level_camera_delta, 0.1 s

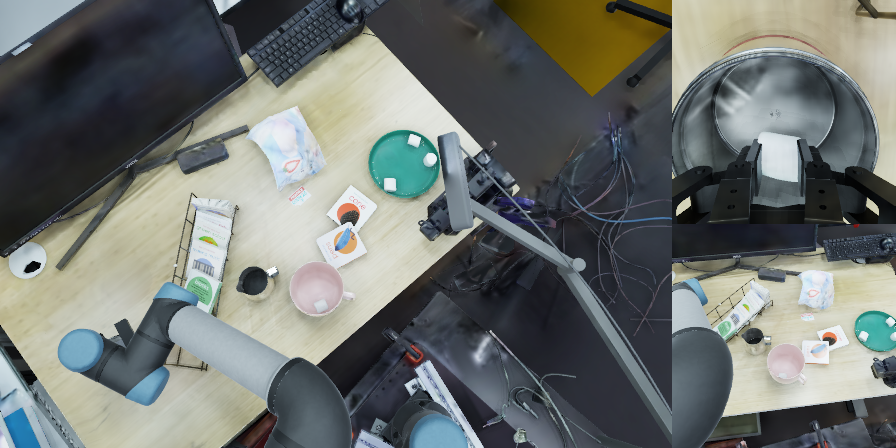R -490 1302 -34, -13 98 -12, 54 -3 -84, 23. Camera 1372, 1 98 22, 100 -1 0

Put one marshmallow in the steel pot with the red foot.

R501500501500500500517
